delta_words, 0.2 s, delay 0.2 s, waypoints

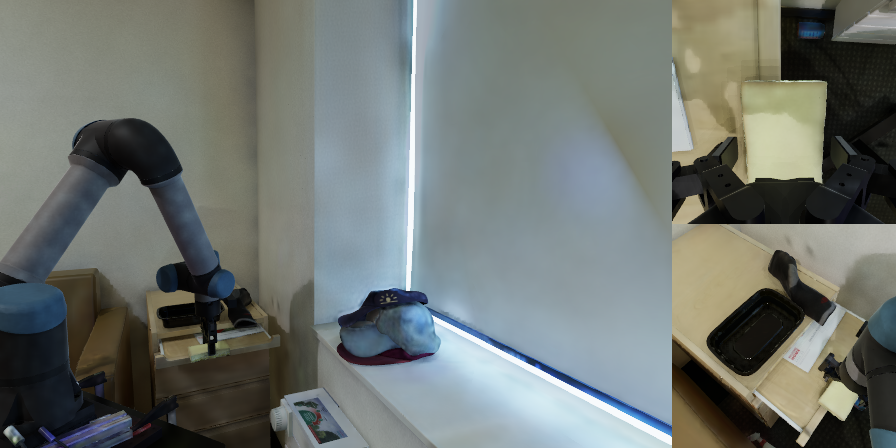R -390 542 1234, 0 100 0, 45 0 -89, 83. Camera 524, 0 12 99, 100 -1 0

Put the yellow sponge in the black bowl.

R left 2 down 3 away 1 tipaway 0 close 70
